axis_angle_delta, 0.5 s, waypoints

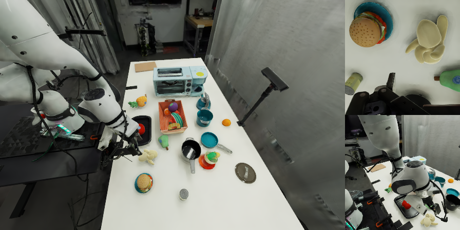R 430 -244 162, 28 -15 -95, -4 99 -17, 89. Camera 549 -558 763, 10 64 -76, 99 -15 0

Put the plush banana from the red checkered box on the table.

position: -1.4 0.6 0.5; rotation: 0.53 0.80 -0.27 1.5; gripper: 8.8
